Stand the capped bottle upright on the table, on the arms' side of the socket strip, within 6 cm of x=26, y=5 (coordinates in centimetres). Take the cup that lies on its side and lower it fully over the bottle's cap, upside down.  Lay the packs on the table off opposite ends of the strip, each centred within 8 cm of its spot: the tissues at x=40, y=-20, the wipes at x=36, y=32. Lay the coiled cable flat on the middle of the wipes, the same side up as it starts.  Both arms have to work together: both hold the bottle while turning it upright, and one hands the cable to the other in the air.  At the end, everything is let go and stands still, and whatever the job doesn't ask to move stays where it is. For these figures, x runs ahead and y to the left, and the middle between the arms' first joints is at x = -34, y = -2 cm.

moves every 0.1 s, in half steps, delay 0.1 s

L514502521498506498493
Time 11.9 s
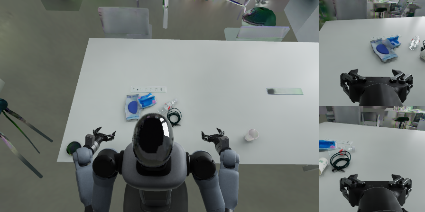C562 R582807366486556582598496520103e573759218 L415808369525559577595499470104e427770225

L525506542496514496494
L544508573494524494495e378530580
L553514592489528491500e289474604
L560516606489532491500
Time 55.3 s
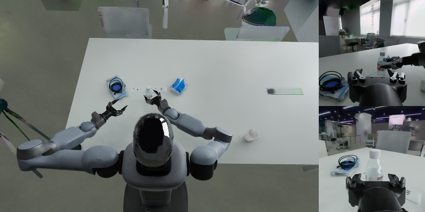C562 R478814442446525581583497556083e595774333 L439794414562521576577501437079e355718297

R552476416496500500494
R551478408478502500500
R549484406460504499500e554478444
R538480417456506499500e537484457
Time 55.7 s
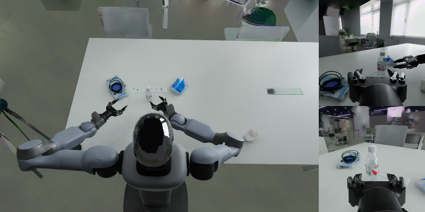C562 R489813427449536578584503554078e606769324 L439794414562521576577501437079e355718297

R533488427456506499500
R529492436456506499500
R534494441454506498500
R532492445454506498500
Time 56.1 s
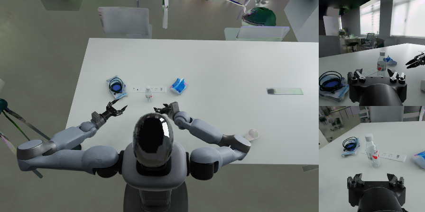C562 R497813411453562563587520546078e612765320 L439794414562521576577501437079e355718297

R534490451456508497500e518454527
R534494449456508497500e523444532
R538496451458506495500
R534504447456506495500
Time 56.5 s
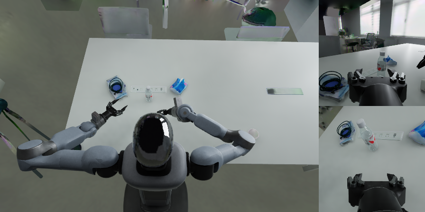C562 R503812398456581540589533532078e615758324 L439794414562521576577501437079e355718297

R536506451454508496500
R535506457456508495500e512446529
R535512459460508495500e512442529
R522524478474506496500
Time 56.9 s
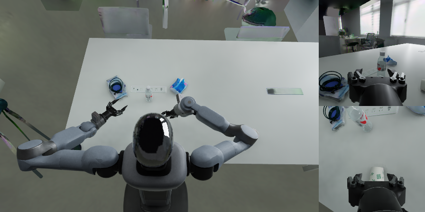C562 R508812386459590512591539516078e616751329 L439794414562521576577501437079e355718297

R505534492488504497500
R498524494494502498500
R500512494e500494504
R502504500e502490502
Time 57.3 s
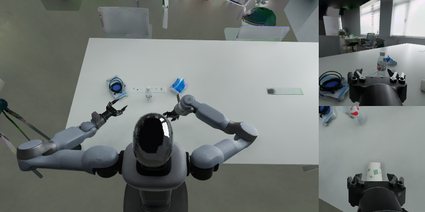C562 R510816383460592505592539511078e616748331 L439794414562521576577501437079e355718297

hold
hold
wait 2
R492520501
R484540499
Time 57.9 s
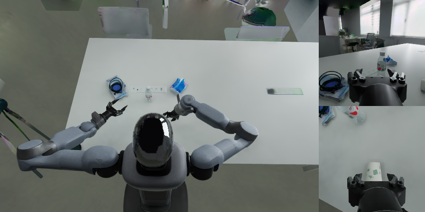C562 R510817384461592505592539510078e616748332 L439794414562521576577501437079e355718297

R478554496
R478556498e485510515
R480548498e489500517
R486538501
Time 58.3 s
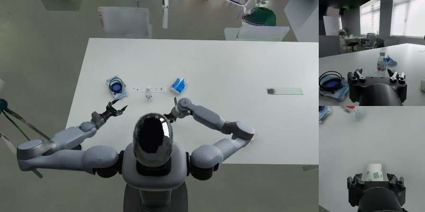C562 R506827384460592505592539510078e613751334 L439794414562521576577501437079e355718297

R486528503500500500495
R488526501500500500495
R494518496500500500490e497490510
R496506496500500500490e501486510
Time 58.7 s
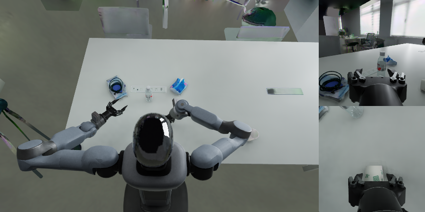C562 R503832384460592505592539510073e611752335 L439794414562521576577501437079e355718297

R502498504500500500490
R500498502500500500490
R500500502500500500490
R500498502502500500490
